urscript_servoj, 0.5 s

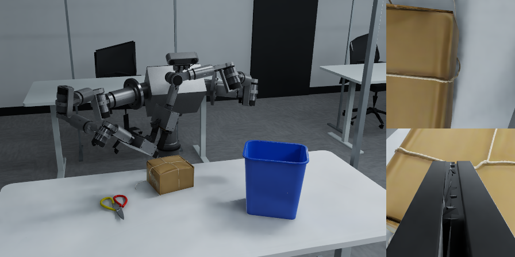R joints 62 38 -20 -59 149 88 -93, 670 -205 164, -40 65 -64, 85 52 0, 0. L joints 116 -107 -154 -45 -118 61 -8, 589 -180 182, 10 -36 -93, -96 -28 0, 72. Base. Camera 2265 -492 870, -90 26 -34, 28 96 0
servoj([1.0824, 0.6659, -0.3442, -1.0327, 2.5965, 1.5434, -1.6147]) # right
rq_move(255) # right
servoj([2.0326, -1.8592, -2.6896, -0.7842, -2.0527, 1.0657, -0.1435]) # left
rq_move(0) # left
set_base([0.000, 0.000, 0.0000])

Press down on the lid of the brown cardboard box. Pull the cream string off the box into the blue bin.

set_base([0.024, -0.003, 0.0012])
